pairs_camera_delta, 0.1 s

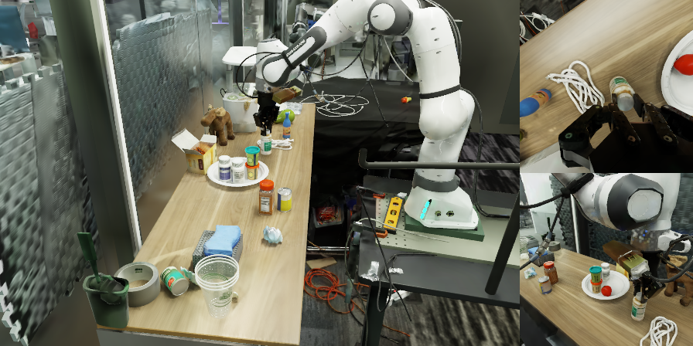R 25 -159 1701, -1 88 47, -61 37 -70, 27. Camera 769, 0 -88 -48

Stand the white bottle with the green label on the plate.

position x=-19 y=-22 z=-46 rotation rx=+0.2 ry=+0.0 rz=-0.4 grip=-27
